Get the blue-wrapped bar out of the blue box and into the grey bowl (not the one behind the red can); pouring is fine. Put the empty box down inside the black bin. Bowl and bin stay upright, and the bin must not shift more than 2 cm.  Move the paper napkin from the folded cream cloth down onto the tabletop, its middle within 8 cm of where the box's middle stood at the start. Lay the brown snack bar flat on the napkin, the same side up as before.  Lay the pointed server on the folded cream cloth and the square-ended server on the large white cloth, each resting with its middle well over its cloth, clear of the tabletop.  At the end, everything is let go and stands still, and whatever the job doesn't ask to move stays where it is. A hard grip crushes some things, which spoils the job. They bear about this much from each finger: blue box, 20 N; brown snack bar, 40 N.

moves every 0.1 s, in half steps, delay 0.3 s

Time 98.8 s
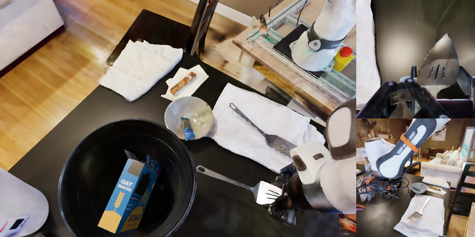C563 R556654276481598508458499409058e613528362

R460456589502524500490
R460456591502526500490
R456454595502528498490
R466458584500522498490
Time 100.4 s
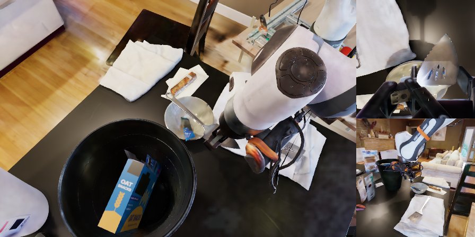C563 R523645313486598515425499433058e607521376

R469486578500520498490
R467492578500520498490
R460496585500522498490
R465496574500518500490
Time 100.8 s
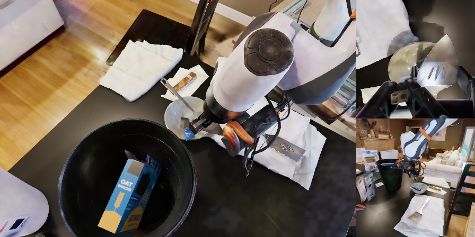C563 R516645323488598517419500441058e605521378

R461504573500518500490
R457510571500516500490
R449516576500518500490
R454512563500514500490
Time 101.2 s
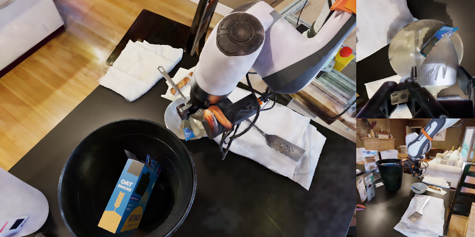C563 R509646333490598518414500449058e602522379

R448512566500512500490
R444512564500512502490
R439514570500514502490
R446510560500512502490
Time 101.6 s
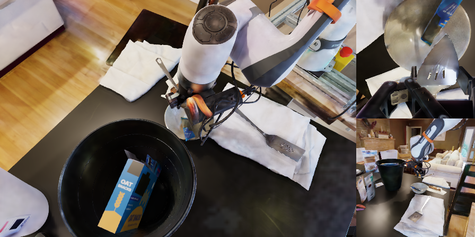C563 R503650343492598519410501457058e598523379

R444512562500512502490
R442512564500512502490
R437514570500514502490
R446508560500512502490
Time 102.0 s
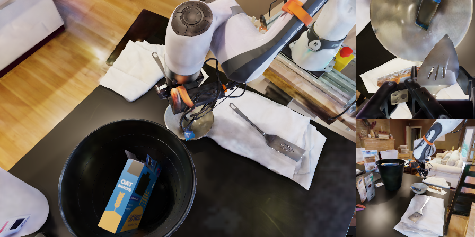C563 R496654352493598519407501463058e594526378

R442510562502512502490
R440510564502512500490
R434512568500514500490
R444508560500512500490
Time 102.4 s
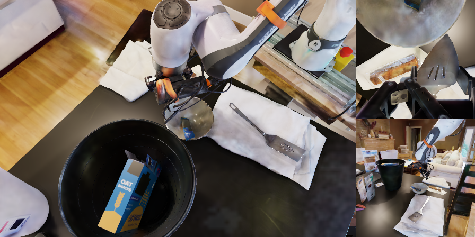C563 R489658360494598519405501470058e588530377

R442508564502512502490
R440510564502512502490
R436512568502514502490
R444506560502512500490
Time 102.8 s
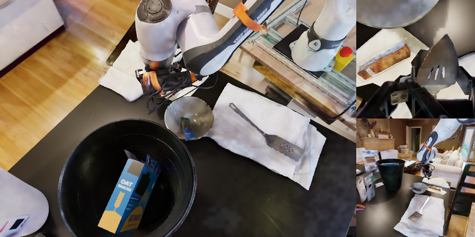C563 R481662369496598519403501477058e582534377

R444512562502512500490
R446516558502512500490
R448516556502510500490
R459510543502508498490
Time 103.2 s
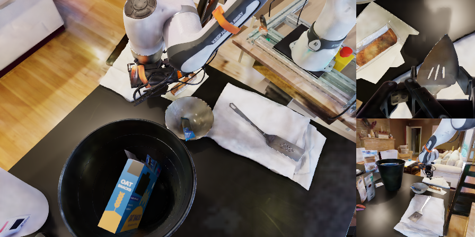C563 R473666378496598520401500484058e577540377

R468512530
R477512520
R483512513
R487508513
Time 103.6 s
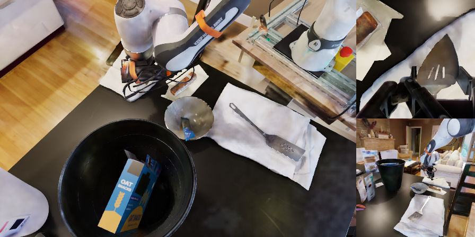C563 R468672385497598521401500489058e571545377

R487502513
R487496511
R487494511
R487494509
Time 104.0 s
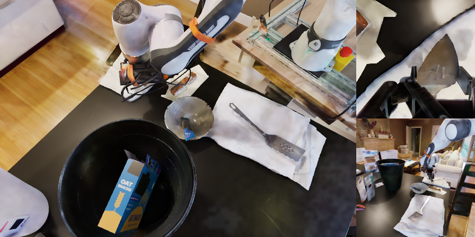C563 R467677386499598521401501489058e569549377

R487496509
R487496509
R487490509
R487488509
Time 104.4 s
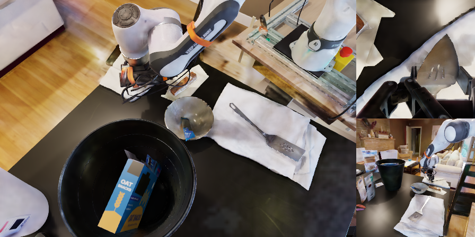C563 R467679386499598521401502489058e567551377

R489488509498500502519
R489486509498500502519
R489486509498498502519
R489486509500498502512
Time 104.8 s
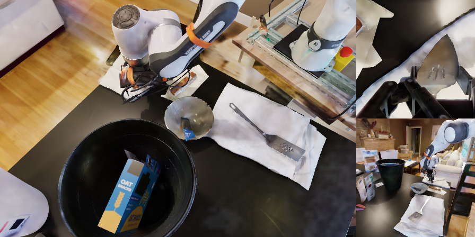C563 R466680386499598521401502489058e567551377

R490486507
R494488502
R500490502
R502494502
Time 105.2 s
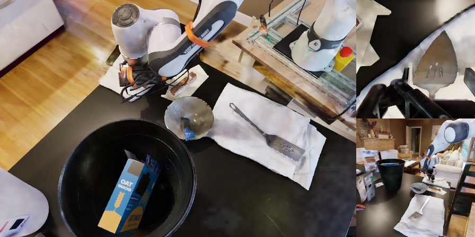C563 R465680387499598520401501489077e567551377

R504494502
R504494502
R504494502
R504494502
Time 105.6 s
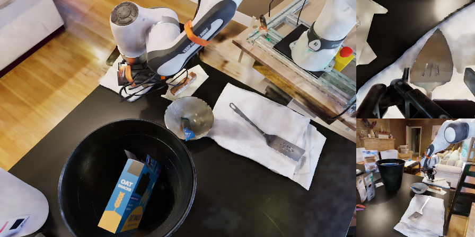C563 R464679387498598520401500489077e567551378

R504494502
R506496502
R506496502
R506498502
R506498502
R506500502
R506500502
R504500502
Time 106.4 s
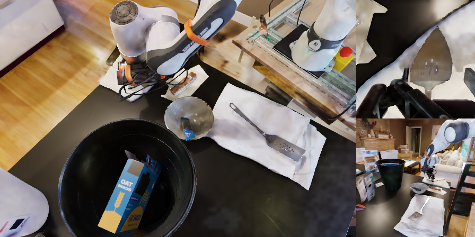C563 R464678387498598520401500489077e567551378

R504500502
hold
hold
hold
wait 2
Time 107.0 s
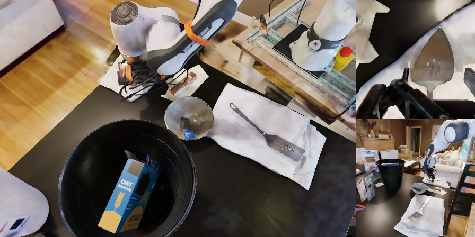C563 R465678387499598521401501489077e567551378

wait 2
R500474494
R499448488
R505416480500502500512
R512396475498502500512
R520380471498502500510
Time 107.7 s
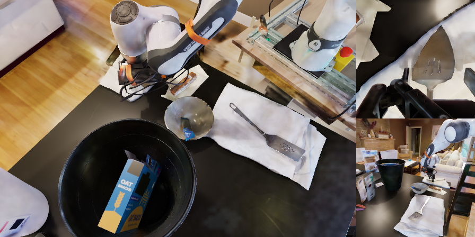C563 R465676387498598521401501488077e568549378

R530374470
R536370468
R538370467
R530410476
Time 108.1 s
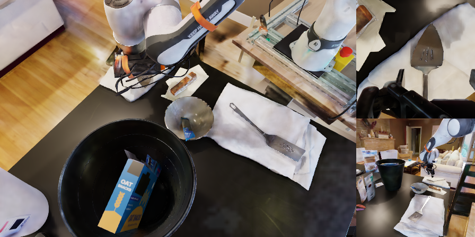C563 R465660383497598521401500487089e574541378

R519452487
R512488497
R504506504
R500510502
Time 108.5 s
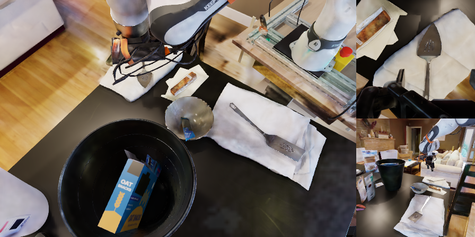C563 R470643379498598520401500487089e581533380

R496506498
R494502496
R492502497
R492502497
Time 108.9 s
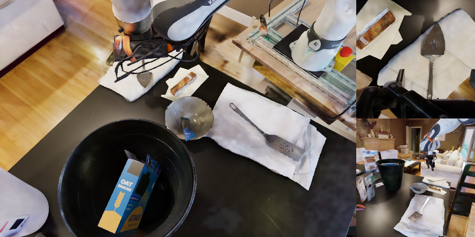C563 R471643380499598520401501488089e582532381

R492502499
R492502501
R492502501
R492500501
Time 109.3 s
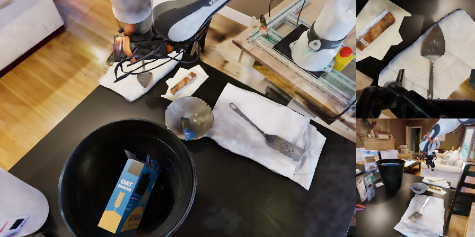C563 R471643379499598520401501489089e582532381

R492500501
R492500501
R494500500
hold
hold
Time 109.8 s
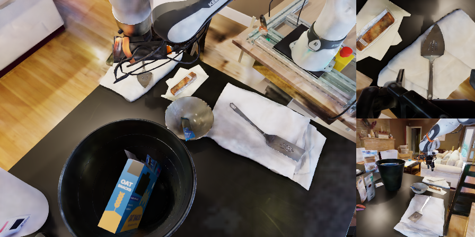C563 R471643379498598520401501489089e582533381

hold
hold
hold
hold
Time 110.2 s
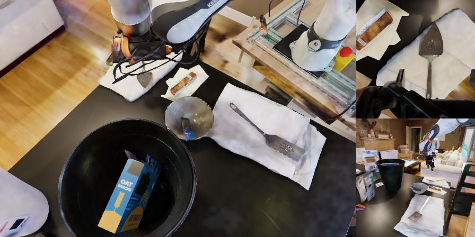C563 R470643379498598521401500489089e582533380

hold
hold
hold
hold
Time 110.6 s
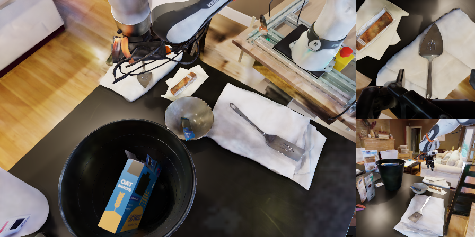C563 R470643379498598521401500489089e582533380

hold
hold
hold
hold
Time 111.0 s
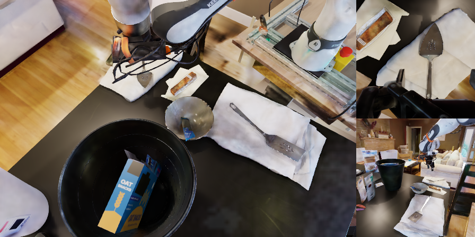C563 R470643379498598521401500489089e582533380

done
